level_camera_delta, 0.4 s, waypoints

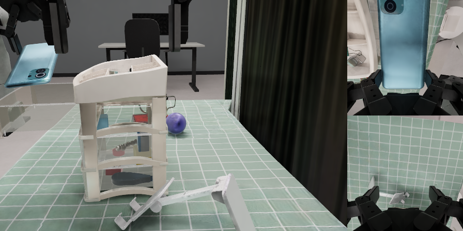R -45 15 255, 0 100 0, -99 0 -16, 85. L -265 40 609, 4 94 35, -98 10 -15, 71. Camera 308, 0 29 96, 100 0 0

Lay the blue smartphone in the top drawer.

R500500500500500500499 L502519500500500501460
